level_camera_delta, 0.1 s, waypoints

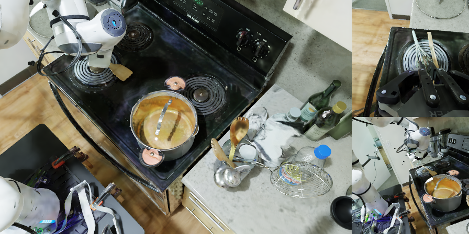R -318 754 652, -48 78 41, 64 -1 77, 15. Camera 936, 0 89 45, 100 -1 0

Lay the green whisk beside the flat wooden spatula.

R510570500496499495485
